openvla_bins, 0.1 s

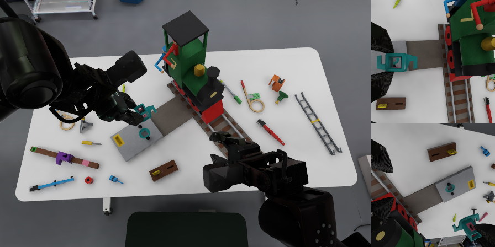R 77 68 682, -41 -12 90, -8 -98 -17, 42. L -138 -31 687, 30 15 94, 50 81 -29, 30. Camera 856, -1 -39 -92

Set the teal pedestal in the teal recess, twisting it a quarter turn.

128 128 128 128 128 128 117 126 131 139 127 126 126 0
